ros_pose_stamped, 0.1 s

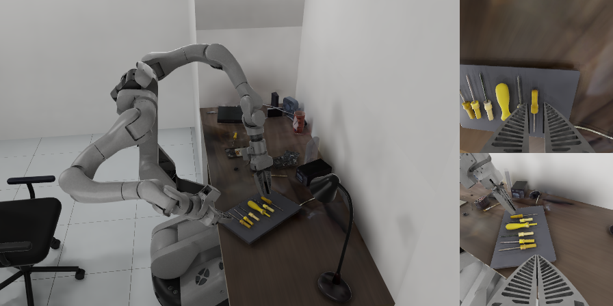R 287 -401 141, 66 35 -67, 47 -88 0, 0. L 481 -175 67, 12 -40 -91, 83 54 -13, 27. Camera 122 -1543 1239, 12 82 -56, 99 -14 0
right_pose: {position: {x: 0.2872, y: -0.4012, z: 0.1413}, orientation: {x: -0.886, y: -0.221, z: -0.395, w: 0.097}}
right_gripper: {position: 0.0000}
left_pose: {position: {x: 0.4809, y: -0.1753, z: 0.0665}, orientation: {x: 0.452, y: 0.865, z: -0.155, w: 0.151}}
left_gripper: {position: 0.0266}

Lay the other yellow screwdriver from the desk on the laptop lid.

right_pose: {position: {x: 0.2873, y: -0.4011, z: 0.1413}, orientation: {x: -0.887, y: -0.220, z: -0.395, w: 0.097}}
left_pose: {position: {x: 0.4795, y: -0.1706, z: 0.0742}, orientation: {x: 0.413, y: 0.881, z: -0.145, w: 0.181}}
left_gripper: {position: 0.0276}
